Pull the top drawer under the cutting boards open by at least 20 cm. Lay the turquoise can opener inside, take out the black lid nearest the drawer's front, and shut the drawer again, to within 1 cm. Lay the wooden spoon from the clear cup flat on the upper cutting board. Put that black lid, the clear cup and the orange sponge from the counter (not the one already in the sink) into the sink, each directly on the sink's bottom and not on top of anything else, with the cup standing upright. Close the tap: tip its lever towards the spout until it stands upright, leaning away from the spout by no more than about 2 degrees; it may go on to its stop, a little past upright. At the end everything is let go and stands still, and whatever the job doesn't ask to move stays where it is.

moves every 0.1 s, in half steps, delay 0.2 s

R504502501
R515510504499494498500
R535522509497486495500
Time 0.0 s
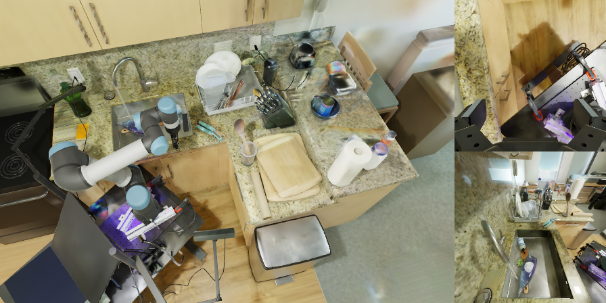C560 R436826455500600500515500401085

R559540513496478493500
R580558519492468490500
R602578522489460487500
R619596527486452484500
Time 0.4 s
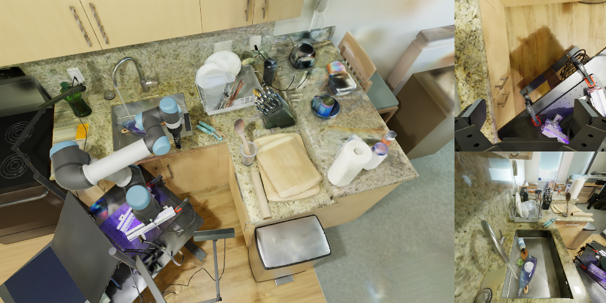C560 R441828456503600499521499402085

R631612528484444481500
R640626528480436480500
R642640526476432479500
R641652524472428478500
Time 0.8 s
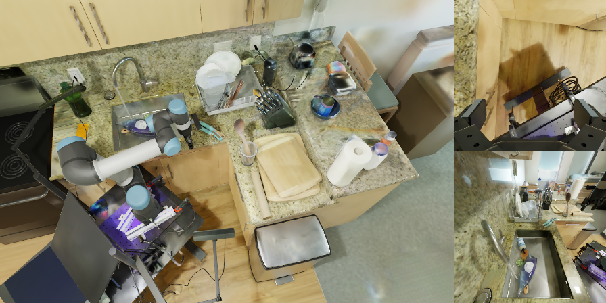C560 R454837459509599496537492407085

R637660521469426477500
R628666516466424479500
R615670511462422480500
R602670504459422481500
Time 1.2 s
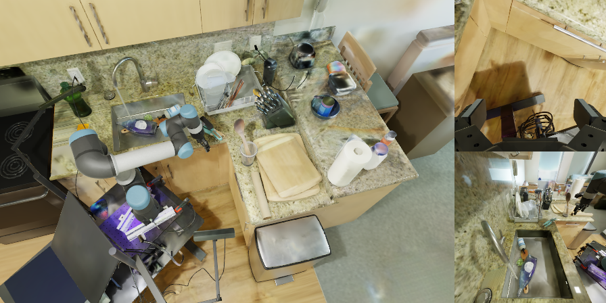C560 R474856462523597489564477426085

R586666495457424483500
R571662489455426482500
R554652481455430484500
R539642475454434486500
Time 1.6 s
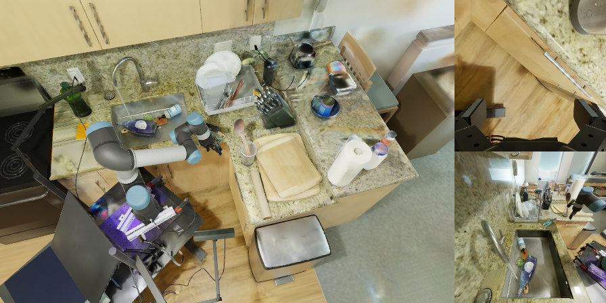C560 R486874463534593484579462451085

R526630472454440488500
R514618469455444490500
R505604466457450491500
R496590466460456494500
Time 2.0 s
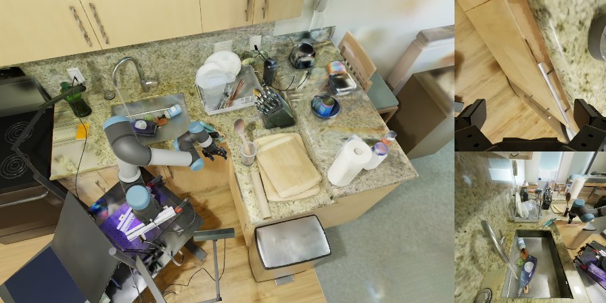C560 R493892460547585478585449487085

R490576466464462495500
R488562468468468496500
R486550474474476497500
R487536480480482499500
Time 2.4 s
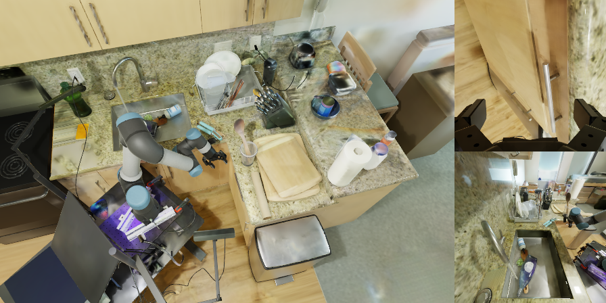C560 R493901457554580474584446508085

R489524487488488499500
R492516492492494500500
R493510494
R493508496
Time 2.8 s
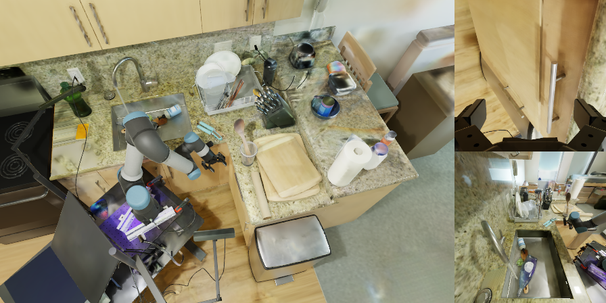C560 R492906455557577472582446520085

R495508497
R495506497
R496504499
hold
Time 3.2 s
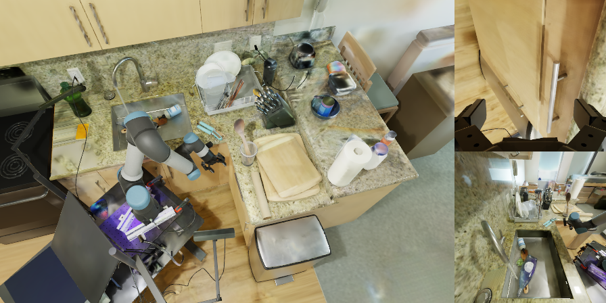C560 R492906454557577471582447521085

hold
hold
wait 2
R508506500502500490460
R516512502505500479460
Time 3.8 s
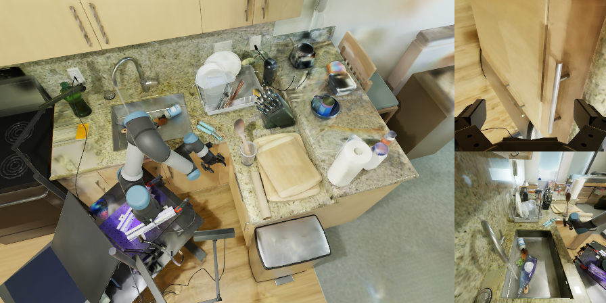C560 R491907454557577471582447521085

R526520503508500467460
R530524504510500459490
R534528505511500455460
R534528505512500454467
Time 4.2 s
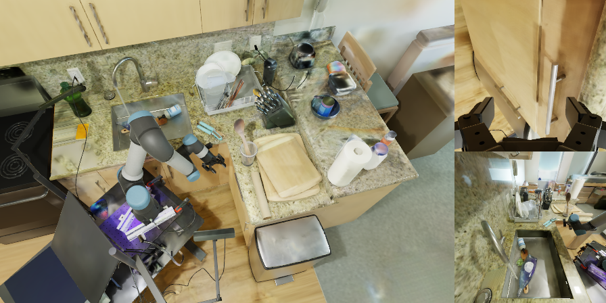C560 R494909454564572473577439520056

R534528505512500452478
R534528505512498452478
R534528503513498450492
R534528503513500450500
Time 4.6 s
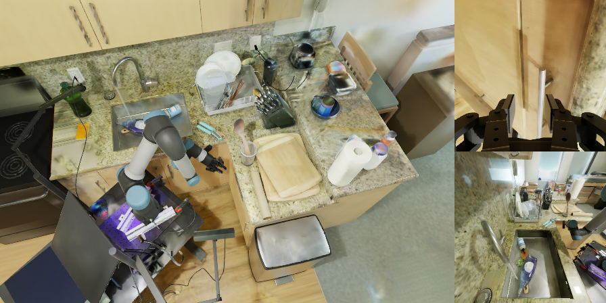C560 R498912455577559476564425516023

R534528503512500454500
R534526503511500457500
R527520501508500467500
R527518501507500473500
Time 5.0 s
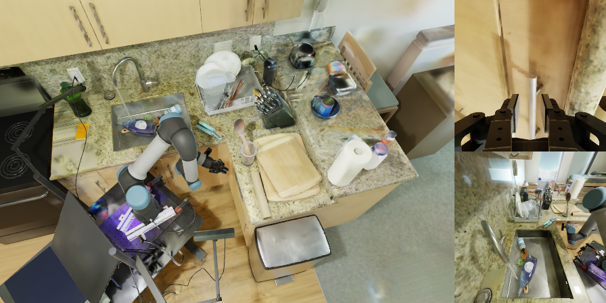C560 R502916456587544479547413512023

R527516499506500477500
R528514497505500481500
R528514497504500485500
R526512494503500486500
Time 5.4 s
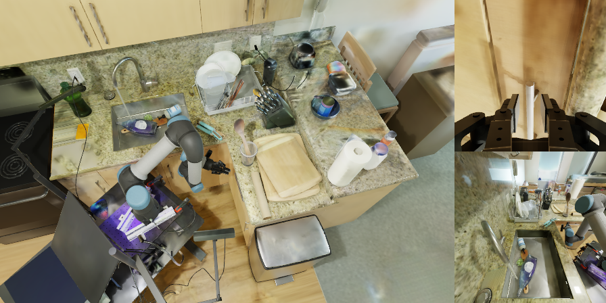C560 R505918456592535480537408510023

R526510494503500488500
R524508496502500490500
R524508496501500494500
R522506495
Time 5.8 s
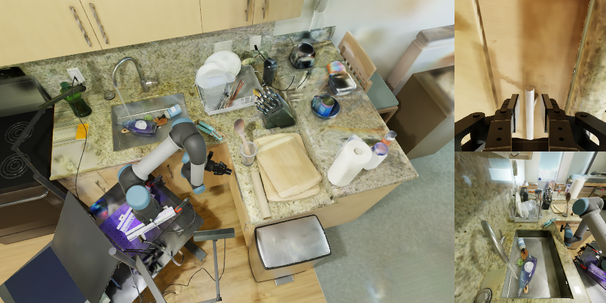C560 R508919456593531481533406509023

R520506495
R518504494
R517504496
R516504496
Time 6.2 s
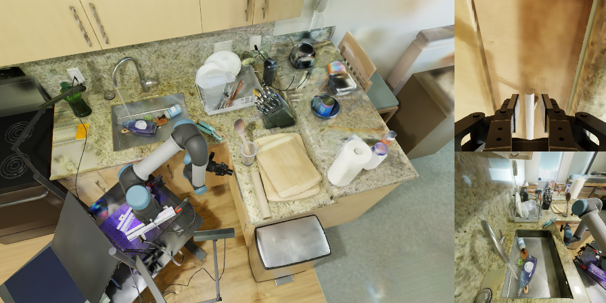C560 R510920455594529481531405508023

R513504497
R513504497
R511504497
R511502497
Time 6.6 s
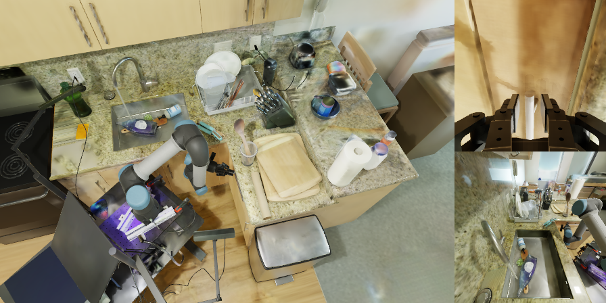C560 R512921455594529481531405508023

R511502497
R511502497
R511502497
R511504497
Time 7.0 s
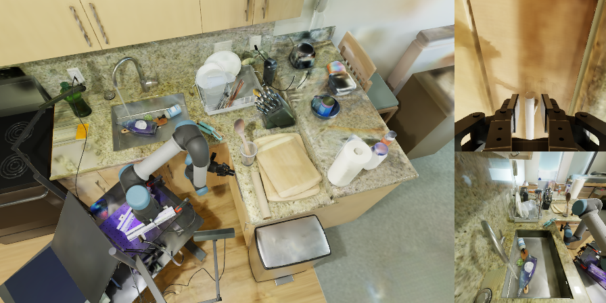C560 R512921455594529481531405508023

R511504497
R511504497
R511502497
R511502497
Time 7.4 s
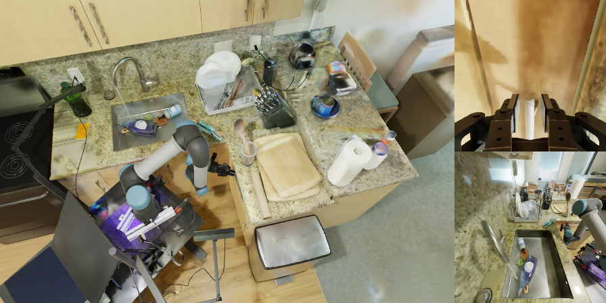C560 R513921455594529481531405508023

R509502496
R509502498
R507502498
R504502499
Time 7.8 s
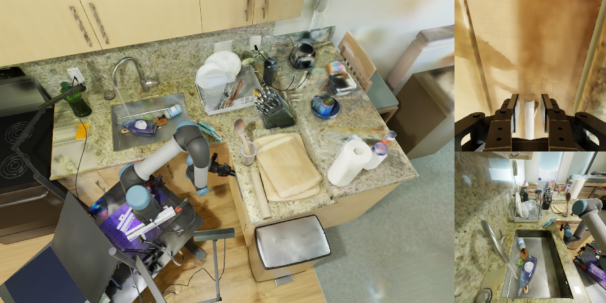C560 R514921454594529481531405508023

R504500499
R502500499500500498477
R502500499500500498477
R502500499500500498477
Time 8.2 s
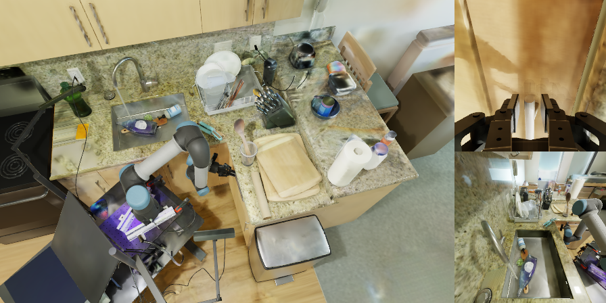C560 R515921454594529481531405508023

hold
R498498500500500498490
R498498500500500500489
R498498500500500500489
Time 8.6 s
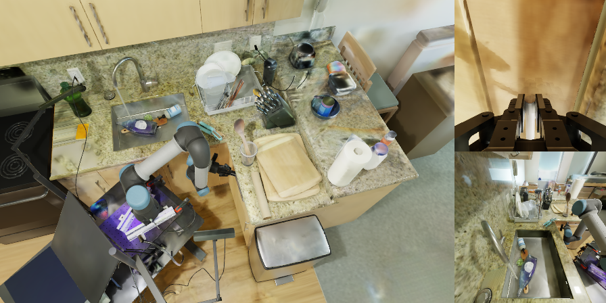C560 R515922454594528481530405508011

hold
R488498497498502510490
R477498494495502519490
R465498491493500529490
R457498489491500537490
R452496488490500541490
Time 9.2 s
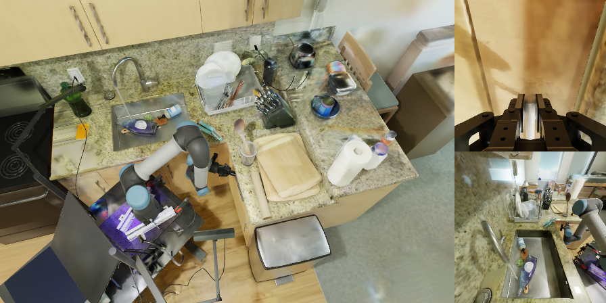C560 R514922454593531481533406509011

R448496487489500545490
R446496486489500545490
R446496486489500545490
R444496486489500543490
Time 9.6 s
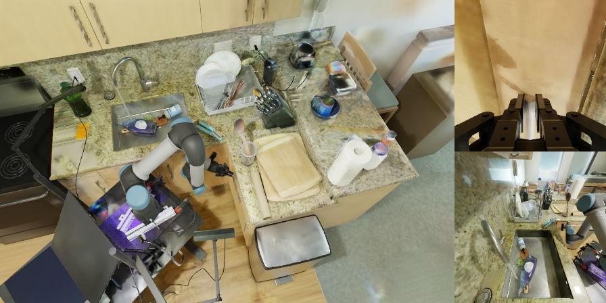C560 R509922453587545479548413513011

R444496486489502543490
R444496486490502541490
R444496486490502539490
R446496486492500531490
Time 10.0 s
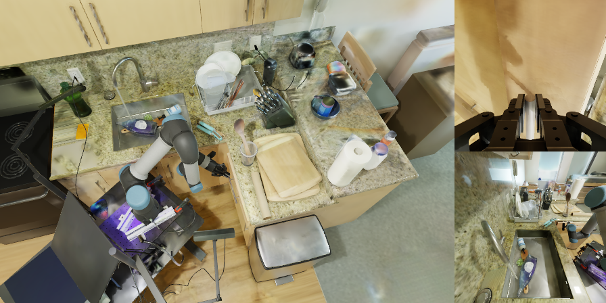C560 R503921451578559477563424516011

R446498486494500523490
R446498486497500514490
R446498486498500508490
R446498486
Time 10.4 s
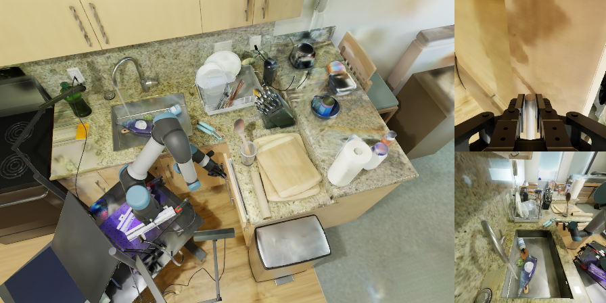C560 R497921450569568474572434519011

R446498486
R446498486
R448498487
R448498487
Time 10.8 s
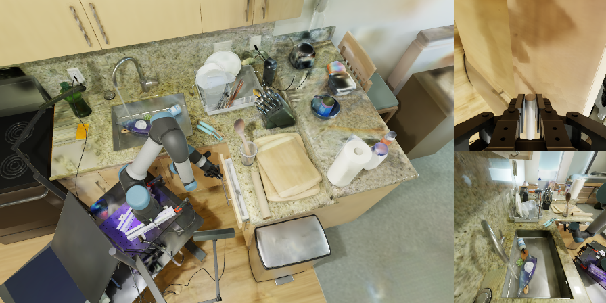C560 R491921448567569474574435519011

R448498487
R448498487
R446498486
R446498486
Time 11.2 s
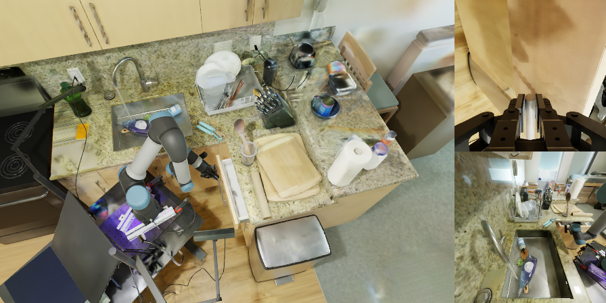C560 R485921447567569474574436519011

R446498486
R446498486
R448498487
R448498487
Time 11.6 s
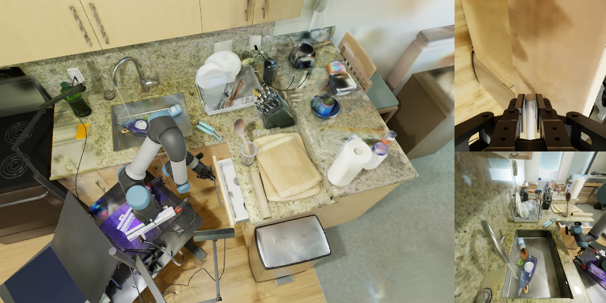C560 R480921445567569474574436519011

R448498487
R448498487
R448498487
R448498487
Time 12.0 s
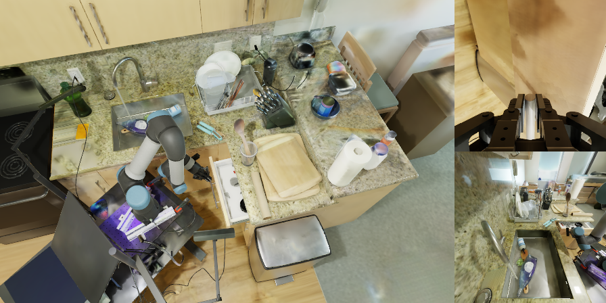C560 R473921443567570474574436519011

R450498487
R459498490
R461498490
R463498491
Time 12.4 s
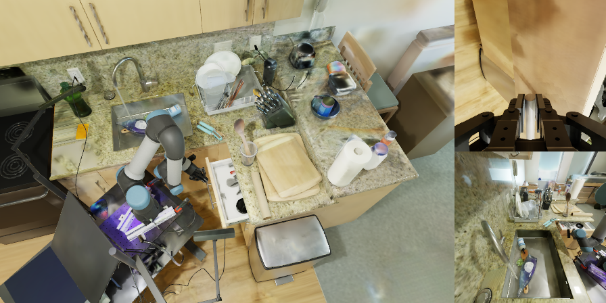C560 R468921442567570474574436519011

R465498491
R467498492
R467498492
R469498492
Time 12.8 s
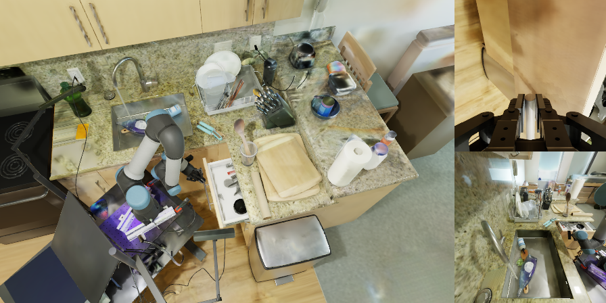C560 R464921441567570474574436519011

R471498493
R473498493
R475498494
R477498494
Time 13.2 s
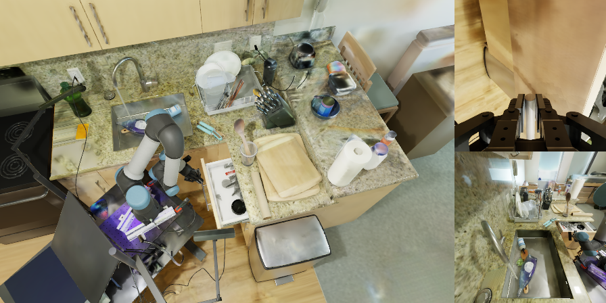C560 R461921440567570474574436519011

R479498495
R481498495
R483498496
R485498496
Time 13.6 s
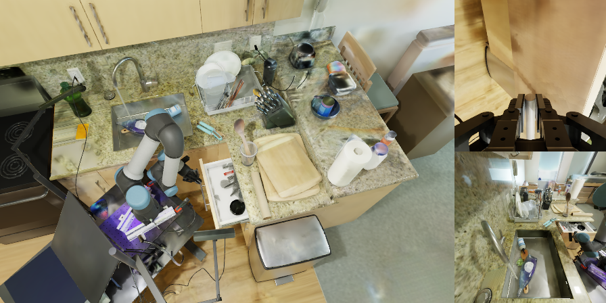C560 R459921440567569474574436519011

R485498496
R486498497
R486498497
R486498497
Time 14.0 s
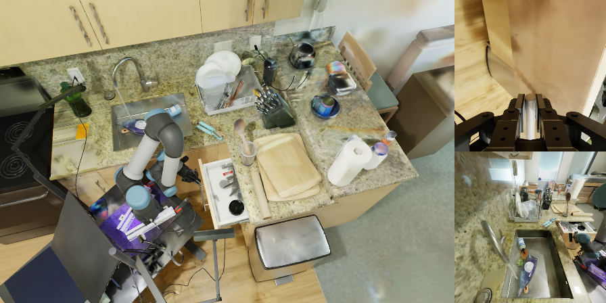C560 R458921439567569474574436519011

R486498497
R486498497
R488498497
R488498497
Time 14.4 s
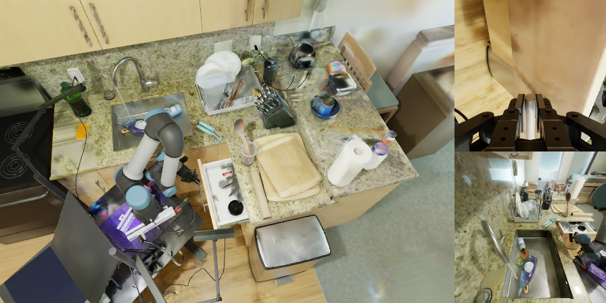C560 R457921439567569474574436519011

R488498497
R488498497
R486498497
R488498497
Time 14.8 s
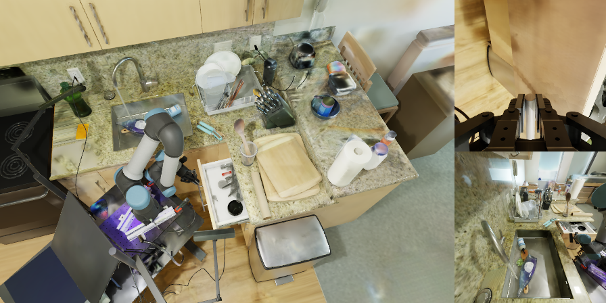C560 R456921439567569474574436519011

R490498498
R492498498
R492498498
R494498499
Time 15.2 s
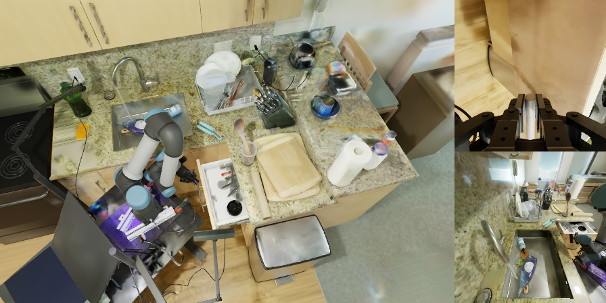C560 R455921439567569474574436519011

R496498499
hold
hold
hold
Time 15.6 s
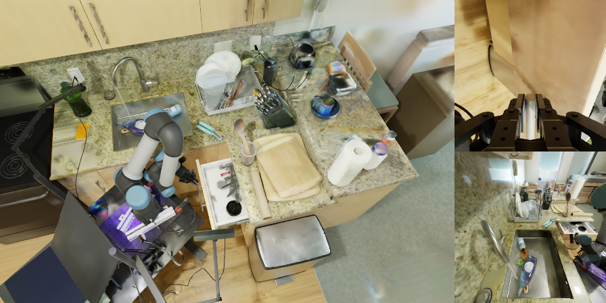C560 R454921438567570474574436519011

hold
R502498500500500500517
R502496500500500500517
R502496500500500500517
R502496500500500500517
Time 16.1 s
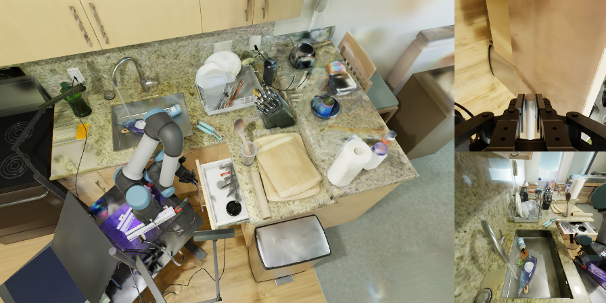C560 R454921438567570474574436519011

R482478508500500500508
R461460517
R459422531499496504540
R462388542500494508540
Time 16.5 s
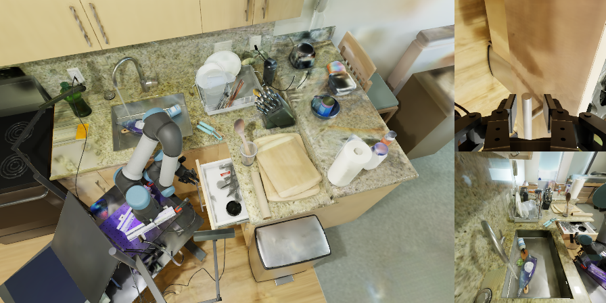C560 R453920439567569474574436519027

R486376571498484516540
R508374597497476526540
R527378620498468532527
R539384638498464539513
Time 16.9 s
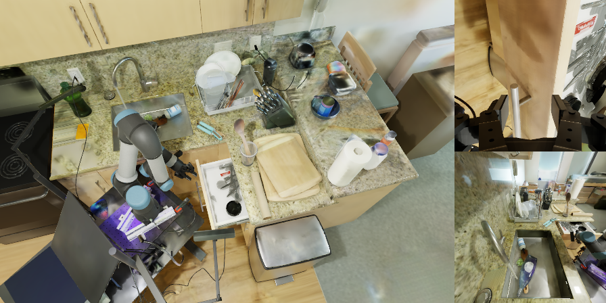C560 R450908444566571476575438521050

R532412609498470531500
R535414614498470532500
R537414619498468532500
R539416622497468534500
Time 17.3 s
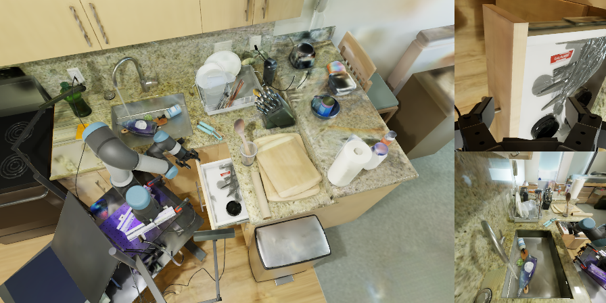C560 R454895459558579483579448532069

R541416622497468534500
R530436590499476527500
R519458561499484518500
R512476534499490510500
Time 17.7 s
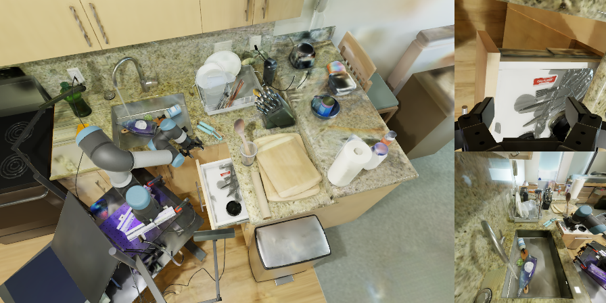C560 R459885473549586489581460543069

R506490518501496504500
R504496509
R501500504
hold
